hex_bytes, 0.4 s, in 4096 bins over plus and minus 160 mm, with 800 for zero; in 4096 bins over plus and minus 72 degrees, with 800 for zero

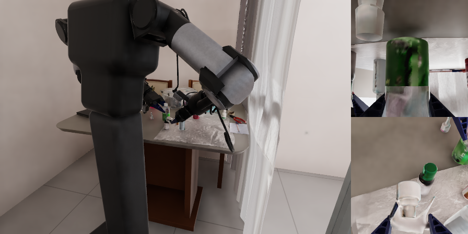R -5 363 925, -63 56 54, 58 -12 80, 40. L -56 376 1114, 70 58 -42, 51 0 86, 42. Camera 442, 0 35 94, 100 0 0

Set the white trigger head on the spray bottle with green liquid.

8948427F88177F67B8FFF8217247D28397F182DFFF
